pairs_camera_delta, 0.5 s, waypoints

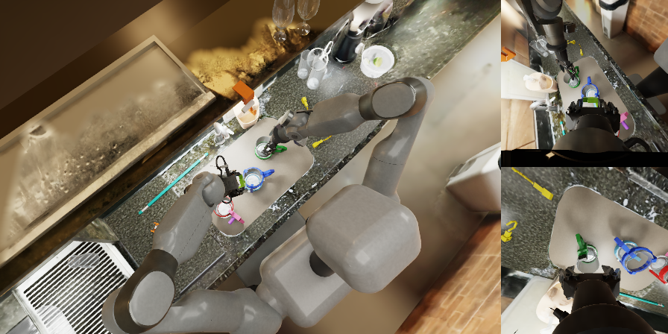R 68 -103 1252, -31 12 94, -40 88 -24, 89. L -33 54 1091, 34 -6 94, 31 95 -5, 48. Camera 1272, 0 -29 -96

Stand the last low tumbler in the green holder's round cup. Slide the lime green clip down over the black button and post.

R: position x=+0 y=+0 z=+0 grip=+1 | L: position x=-7 y=-10 z=+9 rotation rx=+0.9 ry=+0.7 rz=+1.8 grip=-44
